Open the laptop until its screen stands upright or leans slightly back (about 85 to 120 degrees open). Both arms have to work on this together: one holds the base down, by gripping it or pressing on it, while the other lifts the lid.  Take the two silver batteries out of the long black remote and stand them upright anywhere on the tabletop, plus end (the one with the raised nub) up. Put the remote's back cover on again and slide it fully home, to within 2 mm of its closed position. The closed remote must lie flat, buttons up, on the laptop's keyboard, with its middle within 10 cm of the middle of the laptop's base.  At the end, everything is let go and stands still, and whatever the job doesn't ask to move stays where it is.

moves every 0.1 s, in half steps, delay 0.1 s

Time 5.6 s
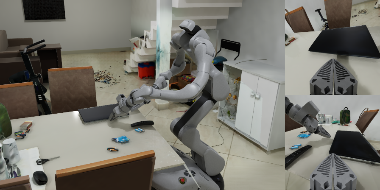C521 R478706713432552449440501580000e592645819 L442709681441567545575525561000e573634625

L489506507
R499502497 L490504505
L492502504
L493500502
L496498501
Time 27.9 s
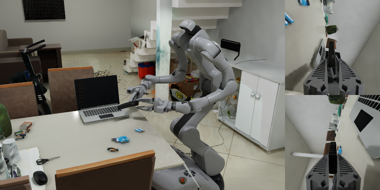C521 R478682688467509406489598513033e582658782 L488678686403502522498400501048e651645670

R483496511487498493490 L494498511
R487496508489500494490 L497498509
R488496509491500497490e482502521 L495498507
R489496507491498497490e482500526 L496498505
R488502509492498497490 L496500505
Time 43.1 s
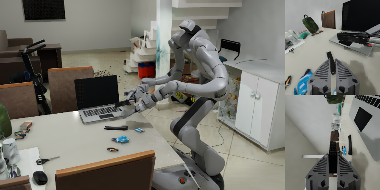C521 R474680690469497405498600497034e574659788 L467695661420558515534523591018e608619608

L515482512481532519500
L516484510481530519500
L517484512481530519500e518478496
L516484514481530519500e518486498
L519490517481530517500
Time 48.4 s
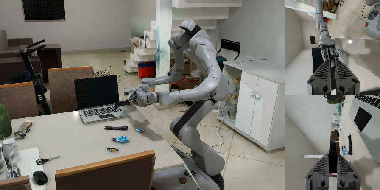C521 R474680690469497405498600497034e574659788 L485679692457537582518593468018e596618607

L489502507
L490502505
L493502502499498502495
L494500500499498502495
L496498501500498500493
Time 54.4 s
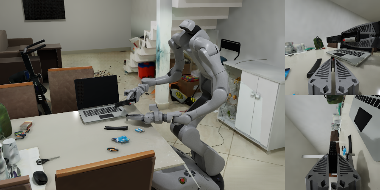C521 R474680691469497405498600497034e574659788 L472701679401504517517507598011e620648637

L497510503512492496500
L497508503512492496500
L499504502507496498500
hold
hold
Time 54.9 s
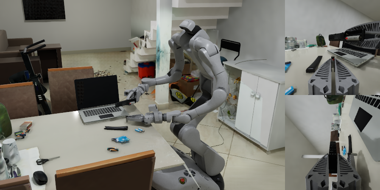C521 R474680691469497405498600497034e574659788 L472704679401506512512499599011e621650640

L499496502
L499496502
L499496502
L499496502
hold
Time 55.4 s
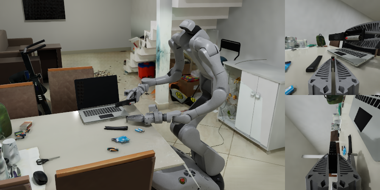C521 R474680691469497405498600497034e574659788 L472704679401506512512499599011e621650640

hold
L500502500
L500508500
L500510500
L497510501
L497506501
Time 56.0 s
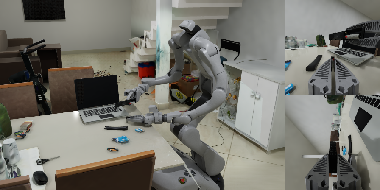C521 R474680691469497405498600497034e574659788 L472705679401506512512498599011e620650641

L498502499500500500517
L500500500498500499517
L500500500498500499511
hold
L503506499
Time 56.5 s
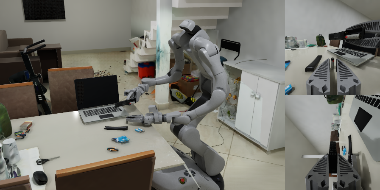C521 R474680691469497405498600497034e574659788 L471705680401505512512498599027e620651641

L503506499
hold
hold
hold
hold
hold
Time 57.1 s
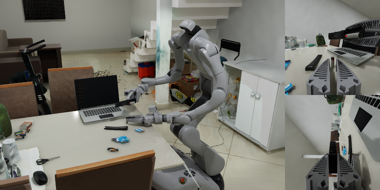C521 R474680691469497405498600497034e574659788 L472705680401506512512499599027e620650641

hold
L503490499
L507480498
L515464499503502499500
L522454499505502498500
L521458501513506492495
L516468503520510486495
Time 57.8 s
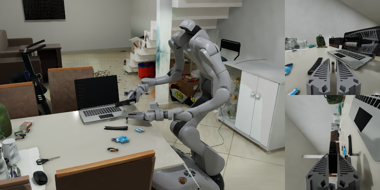C521 R474680691469497405498600497034e574659788 L474698679401507513513496599026e625646636

L511474506526516481500
L509480510528518480500
L507484509528518480500
L507484509528518480500
L506482508528518480500
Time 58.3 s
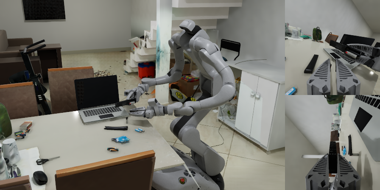C521 R474680691469497405498600497034e574659788 L476692679406518528522470593022e628636625

L504482508528518480500e492468469
L504482506528516480500e488474474
L506482508531516479500
L504482508530518481500
L502482501528516480500
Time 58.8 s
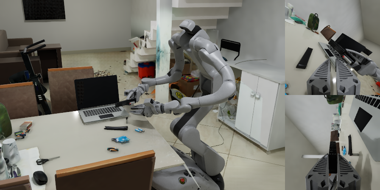C521 R474680691469497405498600497034e574659788 L478688680414524545526444579022e626629618

L501482498528516480500
L502482501528516482500
L500482500529516483500
L500482500530516481500
L499480497530516481500
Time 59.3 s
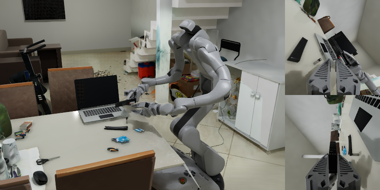C521 R474680691469497405498600497034e574659788 L480685681427524564523421557022e617625613

L498478499530516481500
L496478499530514481500
L494474500529514483500
L496474501531514483500
L494474500532514482500
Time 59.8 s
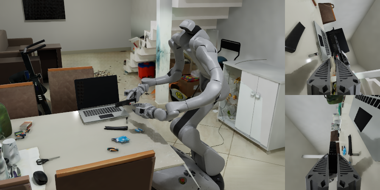C521 R474680691469497405498600497034e574659788 L483683682443517580512405529022e600625611

L494480500530514481500
L491478501529514483500
L485478507520510490500
L477478511512506496500
L485486514510504497500
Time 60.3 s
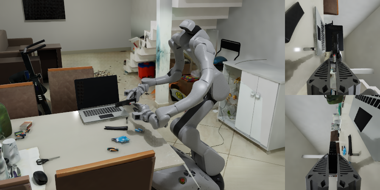C521 R474680691469497405498600497034e574659788 L483681683454506589499400506022e582625613

L490490511507502498500
L492492512
L493494513
L491494514e487492500
L492492512e485490499
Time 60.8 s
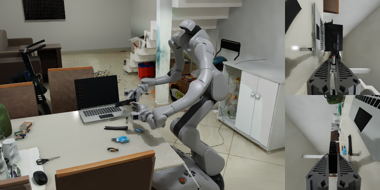C521 R474680691469497405498600497034e574659788 L482680685455504589497400504022e578625615

L488490498
L491490497
L494494500
L494494500
L494494500
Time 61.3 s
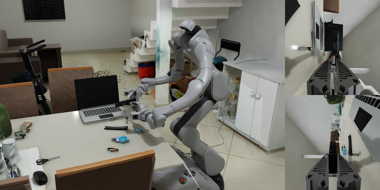C521 R474680691469497405498600497034e574659788 L482680686456504590497400503022e577624614

L496494501
L497496501
hold
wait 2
L497500508
L493500514
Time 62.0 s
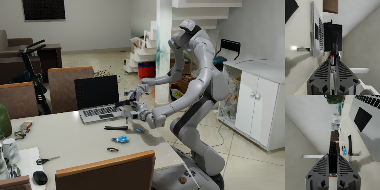C521 R474680691469497405498600497034e574659788 L481679686455504589498400503022e577624615

L494500511
L496500511
L496502511
L495502513
L496500511e491496501
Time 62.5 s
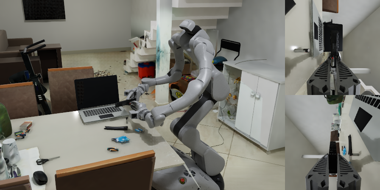C521 R474680691469497405498600497034e574659788 L479679689455504589498400503022e576625615

L497500509e492494499
L494500504
L494498506
L496500505501500498495
L499498502501500498495
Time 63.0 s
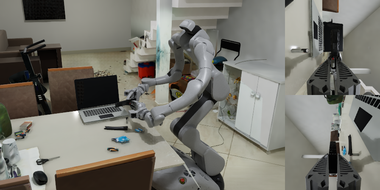C521 R474680691469497405498600497034e574659788 L478679691455504589497400503021e575624615

L500500500500502500493
L502500501500502500493
L502500501501500498494
L502500501501500498495
L504500501500500500495
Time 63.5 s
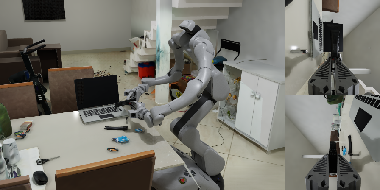C521 R474680691468497405498600497034e574659788 L478679692455504589497400503012e574624615

L504500501500500500495
L502500501500500500507
hold
hold
hold
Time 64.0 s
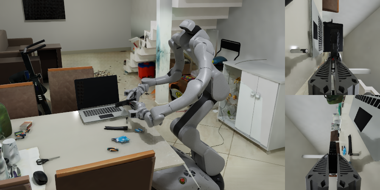C521 R474680691469497405498600497034e574659788 L478679691455504589497400503012e575624615

L501500496
L504500495
L508500484
L512502477
L517508470495500502500
L517506464491498507500
L514510473481494519500
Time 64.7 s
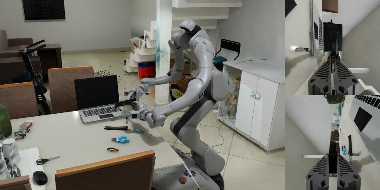C521 R474680691469497405498600497034e574659788 L481679687455504589499400504012e578623614

L510514484474490527500
L513518492471488528500
L515520493471488528500
L515520495472490526500
L513522494472490526500
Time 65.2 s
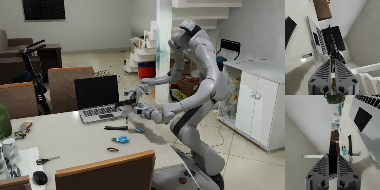C521 R474680691469497405498600497034e574659788 L483681684446512583520406527012e594621609

L513524494471490528500
L512526496471490528500
L510524497471490528500
L508522496473490529500
L508522496473490529500
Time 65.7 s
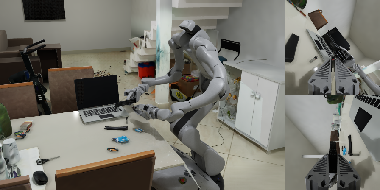C521 R474680691469497405498600497034e574659788 L485686684435517574538423551012e606621608

L507522498471488528500
L504522499472488530500
L504522499472490530500e532528522
L502522501473490529500
L504522501475488527500
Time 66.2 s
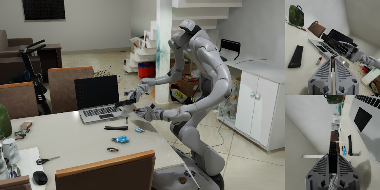C521 R474680691469497405498600497034e574659788 L486693684425517564550451571012e614625612

L502524501475488529500
L501524503475490527500
L499514502485492518500
L498510499488494515500
L498512499486494516500
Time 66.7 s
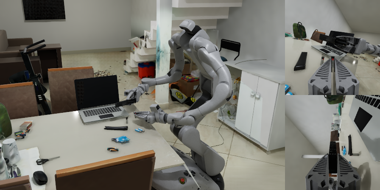C521 R474680691469497405498600497034e574659788 L487698684418512555551475582012e617632618

L500512500486494514500
L499510502489494513500
L499508502489496513500
L499508502490496511500
L498508499490496511500
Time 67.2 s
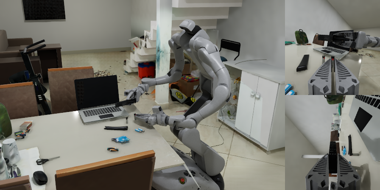C521 R474680691469497405498600497034e574659788 L487702685414509550550492587012e617638623

L500504500492496510500
L498500499498498506500
L497496501
L499496502
L498494499
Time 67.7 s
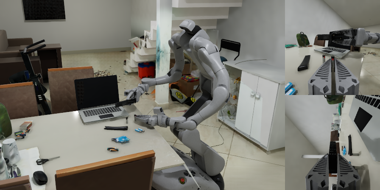C521 R474680691469497405498600497034e574659788 L487704685413507548548498588012e617640625

L498494499
L498496499
hold
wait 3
L500504500
L499508502
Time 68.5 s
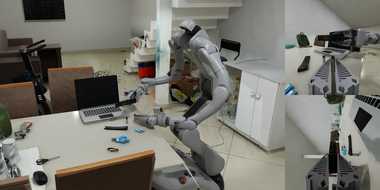C521 R474680691469497405498600497034e574659788 L487703685413506548548498588012e617640625

L497510501
L497512501
L500510500
L500504500497500501517
L499502502497500501517
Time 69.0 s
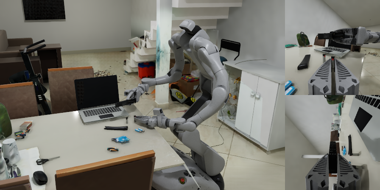C521 R474680691469497405498600497034e574659788 L486706685412506548548498588014e616642626

L499500502497500501511
hold
hold
hold
hold
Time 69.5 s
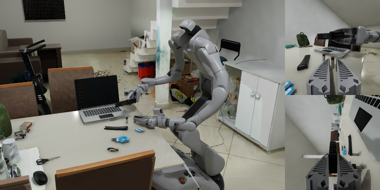C521 R474680691469497405498600497034e574659788 L486706685412506548548499588027e616642626

hold
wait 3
L505492498
L508482494
L512470489501500496500
L516460484500498494500
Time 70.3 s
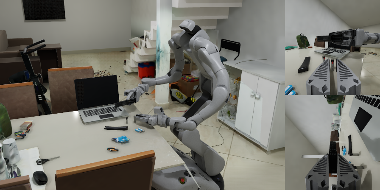C521 R474680691469497405498600497034e574659788 L487702684413505548548499588027e617639624

L509464480495492483500
L501474479494488475500
L494482481492486469500
L488488479491484465500
L483498475490484462500
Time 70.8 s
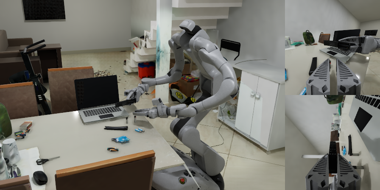C521 R474680691469497405498600497034e574659788 L485692678410519539539497592027e623625614

L481504474487486464500
L473510469489486466529e479484486
L467512463489484466529e472510496
L463518461490482467515
L460512464489484471500
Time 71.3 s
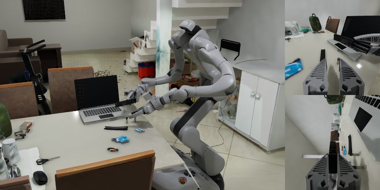C521 R474680691469497405498600497034e574659788 L477695668417552520521496598054e618616609

L469502479493490483500
L473502486496494488500
L480520484497492484500
L480518484496492486500
L482512490497496490500
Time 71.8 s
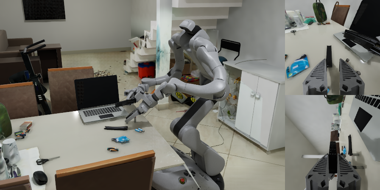C521 R474680691469497405498600497034e574659788 L471699661425566509511499599054e607623610

L487512493499496491500
L493508495500498494500
L496508501
L499512502499500496500
L498514499500498494500
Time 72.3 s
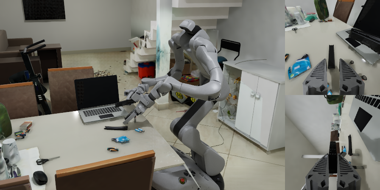C521 R474680691469497405498600497034e574659788 L468701658428569505508500600054e602626611

L496512499500498494500
L498512499
L499512502499500496500
L501508503
L501504504
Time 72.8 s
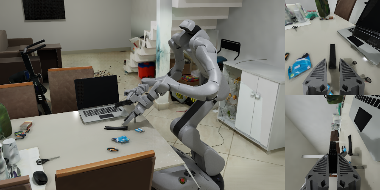C521 R474680691469497405498600497034e574659788 L467703657430572503506501600054e599627612

L502504505
L504506506
L504506506
L505506504
L503502503
